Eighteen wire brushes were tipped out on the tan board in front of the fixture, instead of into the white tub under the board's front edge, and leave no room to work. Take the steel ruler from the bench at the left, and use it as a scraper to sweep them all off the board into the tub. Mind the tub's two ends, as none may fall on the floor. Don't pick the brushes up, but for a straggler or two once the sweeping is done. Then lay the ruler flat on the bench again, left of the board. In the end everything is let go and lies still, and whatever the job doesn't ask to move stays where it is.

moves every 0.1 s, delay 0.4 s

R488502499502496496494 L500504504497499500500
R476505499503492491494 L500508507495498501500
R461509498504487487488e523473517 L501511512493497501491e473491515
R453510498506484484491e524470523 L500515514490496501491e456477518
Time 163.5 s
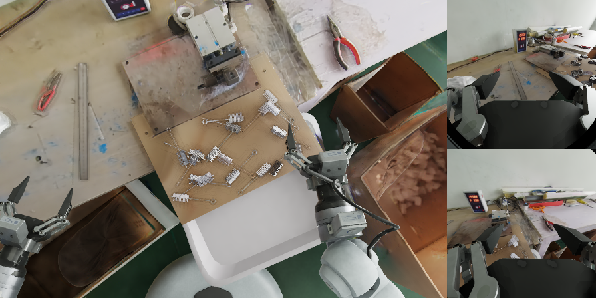C584 R547683288488524596599501512099e609695148 L409693257524529593596503474098e397699102

R448514496506482481485 L501520516488495502485
R446515496506481481489 L500522518486495502490
R446513497506481481484 L500524519485495502486e438446548
R447514497506482481489 L497524520485494503491
R447513497506482482484 L498525520485494502486
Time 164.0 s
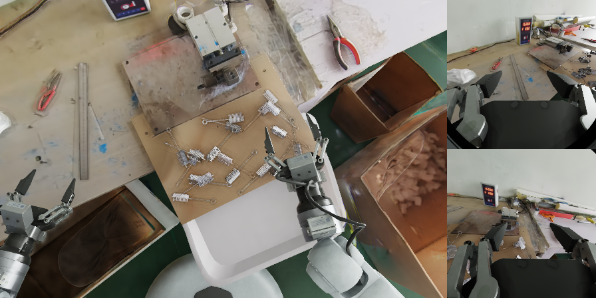C584 R531685287473519594593478531085e615687155 L408699262518541589598501480090e385693110

R446513497506482482489e493493539 L498523521486494502490e474465561
R447512498507482482484e491492542 L496523522486494503486e482469561
R446512497507481481489 L495521523486494503491
R446513497507481481484 L495519522487494502488
R446511498507482481489 L496517521488494502492
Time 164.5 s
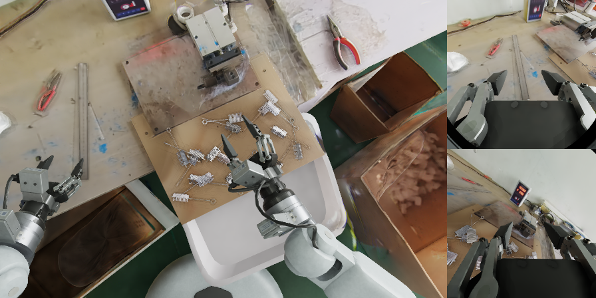C584 R503691285450522584565445553063e614684170 L409712271509564576599498490071e361673135

R450511498506483483486 L496515518490495502490
R454509499506484484491 L496512516492496502494
R466508500505489488491 L497509511494497502494
R475505500504492491495 L498507509495498501500
R488504500501496495500 L498503505497499500500
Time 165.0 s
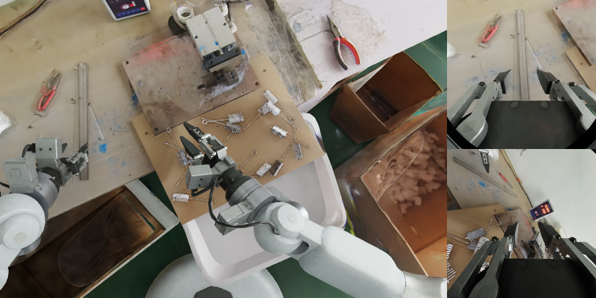C584 R475696283433532567522423559041e607680191 L408724280500581558600500500053e357663163

R496500501 L497500503
hold
hold
hold
hold
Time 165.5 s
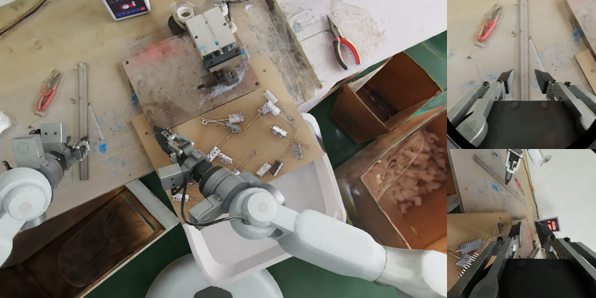C584 R462699283429540559500417556031e599676204 L408727284496586551600502504047e358659174

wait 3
L499503500
L499506500
L499508499
L499508499e498491502
L500507500e498488503
L498504501
L500505501
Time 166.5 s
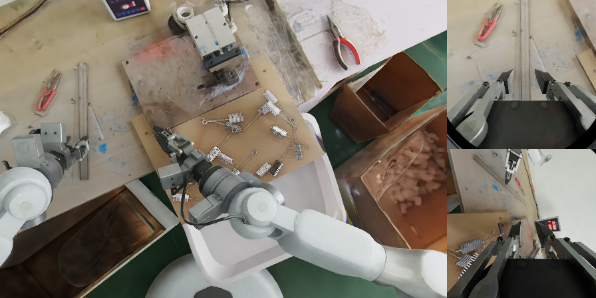C584 R462699283430540559500417556031e599676204 L407729284496586551600502504047e358659174

L499505500
L500506500
L501507500e499492503
L501507500e499491504
L499506499
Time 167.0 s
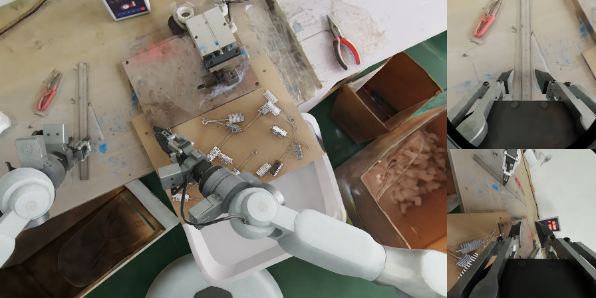C584 R462699283430540559500417556031e599676204 L407732284496586551600502504047e358656174

L500500500
L500500500
hold
hold
L501501500501500500460
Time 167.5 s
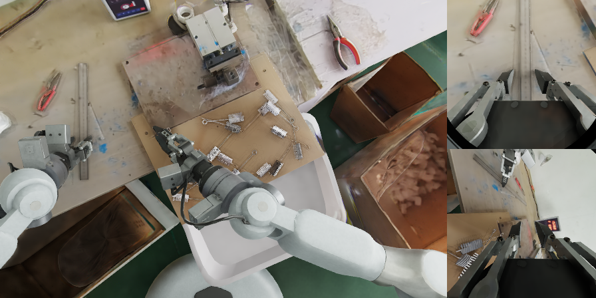C584 R462699283430540559500417556031e599676204 L407733284496586551600502504047e357654175

L501501500501500500460
L501501499500500500464
L500501499500500500478
L500501499500500500478
L500501499500500500478
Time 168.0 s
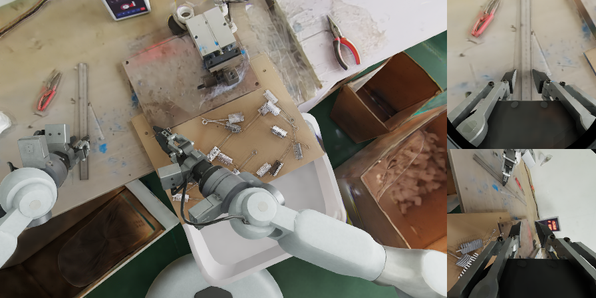C584 R462699283430540559500417556031e599676205 L407733285496586552600502504029e358654175

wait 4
R493502500502497497500 L501487499499502498490
R485504499503494495500 L502474498499503497490
R474505498504491492500 L504470498500507492490
R469507498504489489500 L509474497499510487490
R463507498505487487500 L505480493497513483490
R462509500506486486500 L505480492497515480490
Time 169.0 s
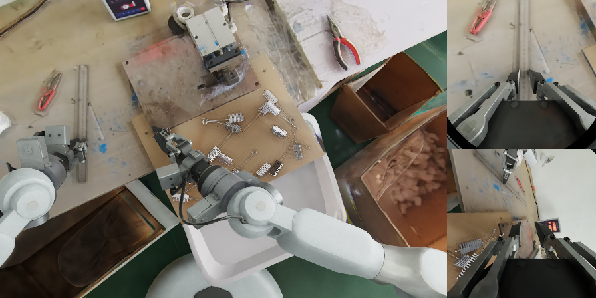C584 R460700282429541557496417555031e597675207 L408732283498587550600500503023e357652174

R463509499506487486500 L504478490496517477490e504433499
R466509500506488487500 L503475488495519475490e507446505
R469508501505489489500 L501474488495520475490e508461511
R474508502504491490500 L498474489495518476490e509475517
R477512507502495494494 L496481493496513482490e509483520
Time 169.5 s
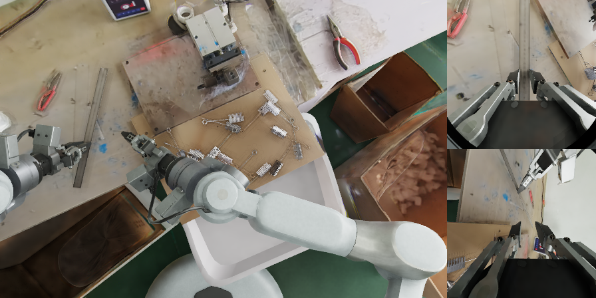C584 R442704280428552545467416544031e584668220 L416723278531585542595474482023e355635170

R477515510501497497494 L495487498498509489490
R484516510501499498493 L496493503500504496490
R488513509 L498497504
R494508505 L500497503e505488505
R499504501 L500497503e505488505
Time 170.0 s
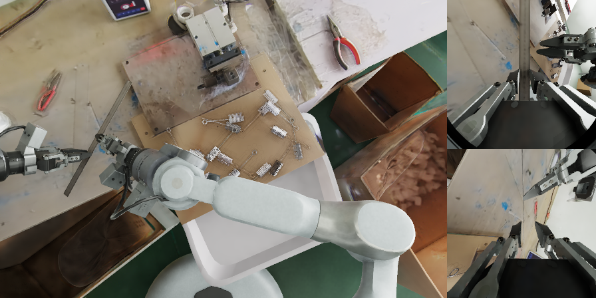C584 R427708281430561537448421532027e568662229 L421715271569570521571441462023e358621176

L500496503
L500496503
L499498502
hold
hold
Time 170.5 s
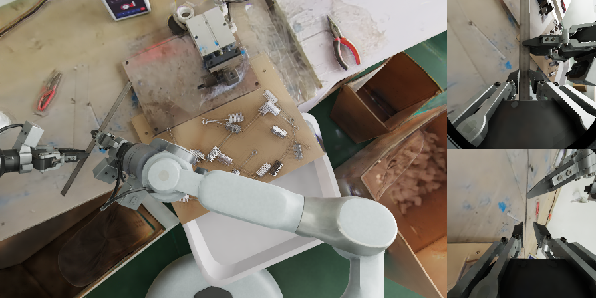C584 R423712284431562538447421531022e562663230 L420714271571568519569440461023e360618179

L501498501
hold
hold
hold
hold
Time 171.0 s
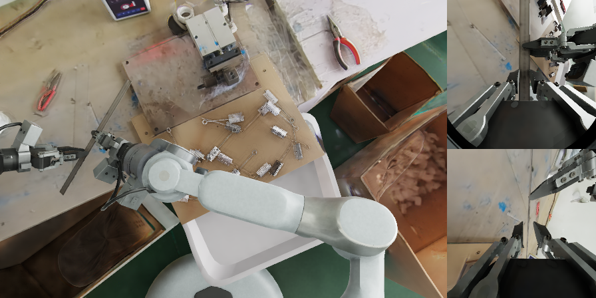C584 R423713283431562538447421531022e563663230 L420714272570568520569440460023e360618179

R500500500500500500477
R500500500500500500477
R500500500500500500487
hold
hold
hold
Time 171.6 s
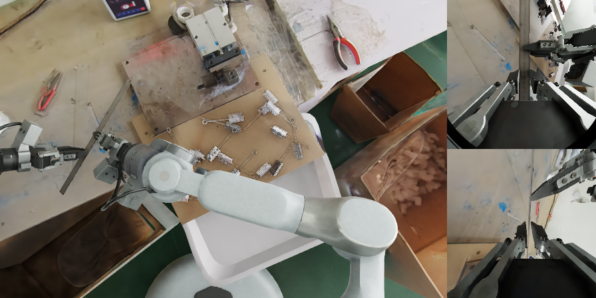C584 R423712283431561538447421531008e563663230 L420713272570568520569440460023e360618179

L499500500500500500523
L499499501500500500523
L488488498500500500521
L477477496500500500507e501483491
L463466495e501480485
L456460493
L463466496
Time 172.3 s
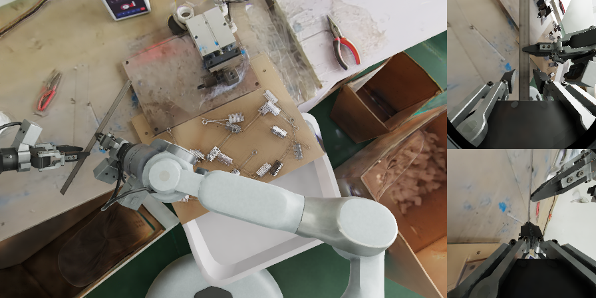C584 R423713283431561538447421531002e563663230 L419712272571568520569440460041e360617178

L472476498
L485490498e504489499
L494498500e503493501
L499502499
hold
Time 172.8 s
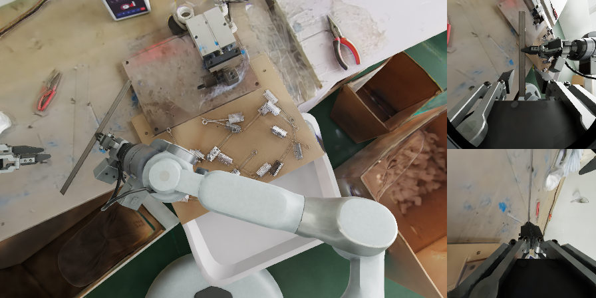C584 R423713283431561538447421531002e563663230 L404695269571567520569439460045e359611172

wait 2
R510501503497505498498
R520503506494510495498
R531501509492516492498
R538500511490519490498
R541500511489521490498
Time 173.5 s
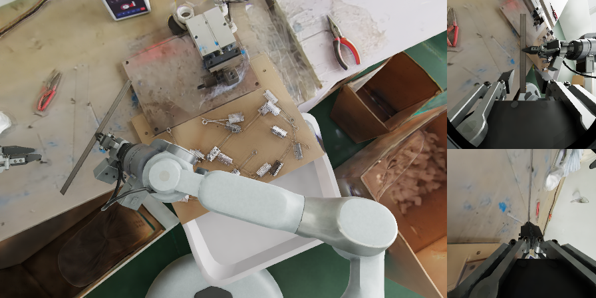C584 R424713283432562538447422533002e563662230 L401694269571568520569440460045e360608172

R542500513489522489498
R540502512489520490498
R538504513490519490498
R530515510493515492498
R517521506495510496498
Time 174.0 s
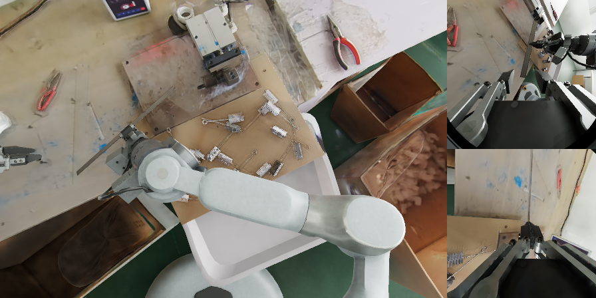C584 R444716288457580543451440563002e563658231 L401694269571568520569440460045e360608172

R506528494495505500498e495530491
R502523496
R504512486
R510504477
R509503471498497501498
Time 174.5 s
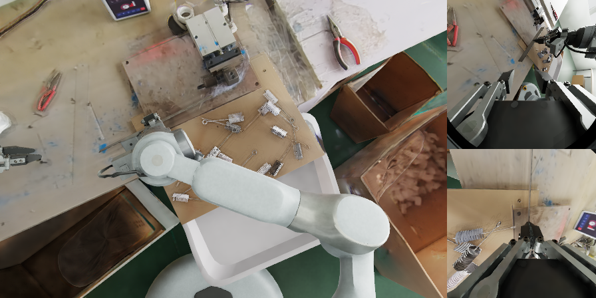C584 R459723292480589540462455581002e558664230 L401694269571568520569440460045e360608172

R509507471499494501498
R511505476500490501498
R511503477500487501498e529497493
R513501479500486500498e530493494
R515501480500486499498
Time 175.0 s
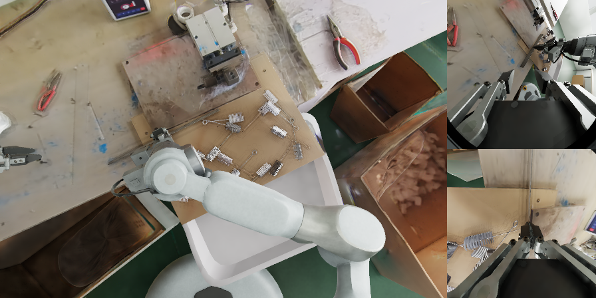C584 R464728284480590539461456581002e562675225 L401694269571568520569440460045e360608172

R514501481500486500498
R514501482500485500498
R516501482500485500498e529488492
R517501483500486501498e530484492
R521501483500488500498
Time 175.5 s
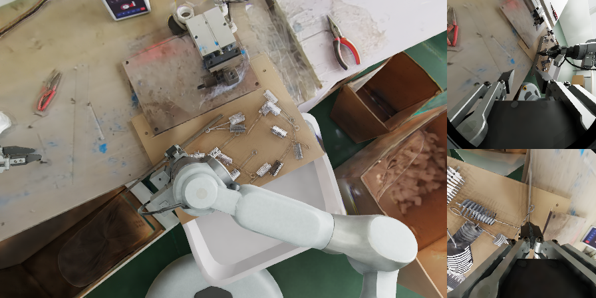C584 R470729274471590534443456569002e577674220 L401694269571568520569440460045e360608172

R523501482500490500498
R527501480500493500498
R531501478500496500498
R531502475e533488477
R530502474499501500498e532487475
